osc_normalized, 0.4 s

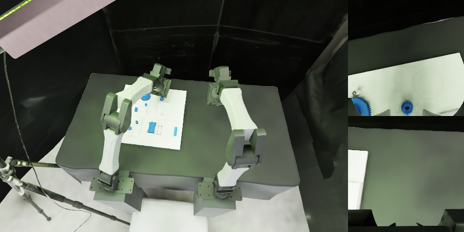R 378 -212 151, 50 0 -86, 0 -100 0, 32. L 493 67 51, 54 -15 -83, -27 -96 0, 52. Camera -170 -43 932, 52 3 -86, 6 -100 1

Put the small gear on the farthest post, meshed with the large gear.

[0.000, 0.000, 0.000, 0.000, 0.000, 0.000, 0.14, -0.001, -0.010, -0.054, 0.007, 0.009, -0.011, -0.06]
